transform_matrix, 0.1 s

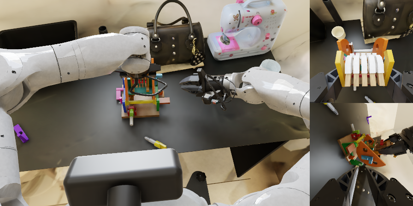R 498 -172 144, 37 82 -43, 23 37 90, 20. L 524 -10 177, 40 -1 -92, -3 -100 -1, 68. Camera 0 -27 856, 51 -4 -86, -7 -100 0
right matrix: -0.902 0.228 0.367 0.498 0.429 0.371 0.824 -0.172 0.052 0.900 -0.432 0.144; gripper: 0.020
left matrix: 0.917 -0.033 0.397 0.524 -0.032 -0.999 -0.008 -0.010 0.397 -0.006 -0.918 0.177; gripper: 0.068

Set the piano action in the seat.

right matrix: -0.902 0.228 0.368 0.498 0.429 0.370 0.824 -0.172 0.052 0.901 -0.431 0.144
left matrix: 0.919 -0.034 0.392 0.522 -0.032 -0.999 -0.011 -0.010 0.392 -0.002 -0.920 0.173; gripper: 0.028
